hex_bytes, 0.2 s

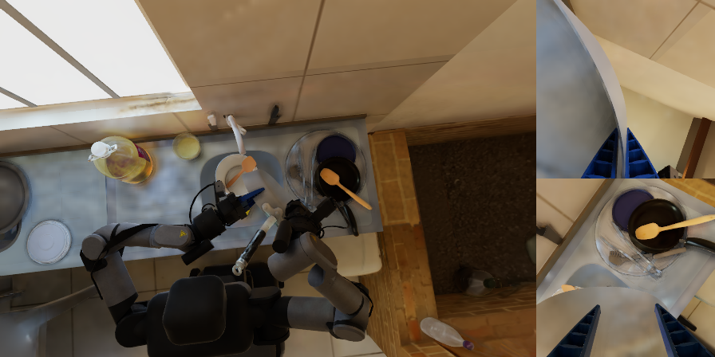R 114 930 39, 18 88 44, 69 20 -69, 54. L -21 942 93, 82 11 57, -15 -91 39, 6. Camera 1453, 0 99 14, 100 0 0

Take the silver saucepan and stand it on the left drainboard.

8108D2A4E8177E562A7369217E260A9A494C706FFF
